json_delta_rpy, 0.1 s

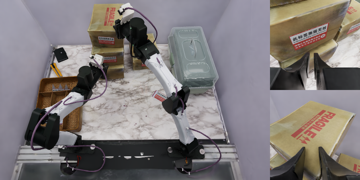R 529 92 393, 80 60 0, 60 -80 2, 25. L 417 165 201, 93 -35 -13, -35 -93 1, 7. Camera -133 -19 982, 46 1 -89, 4 -100 1

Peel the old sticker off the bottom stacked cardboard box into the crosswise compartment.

{"right": {"grip": 0.32}, "left": {"position": {"x": -9.0, "y": 7.3, "z": -4.4}, "rotation": {"roll": -1.2, "pitch": 0.3, "yaw": 3.4}, "grip": 0.60}}
